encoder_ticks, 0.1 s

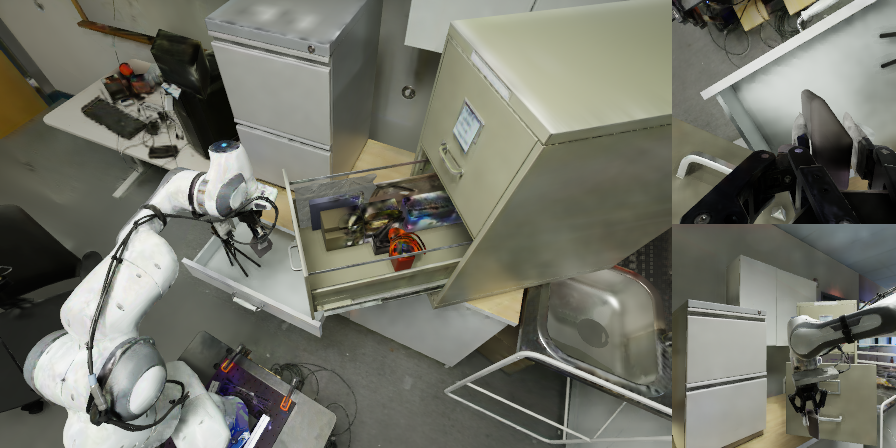R joints -17 -14 31 -116 1 98 40, 449 123 248, -6 -12 -99, 43 89 -14, 26. Camera 102 -346 1116, 49 28 -82, 50 -87 0
1857,1891,2405,727,2065,3167,2498,26

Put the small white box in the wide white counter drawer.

1862,1903,2419,665,2072,3242,2525,0
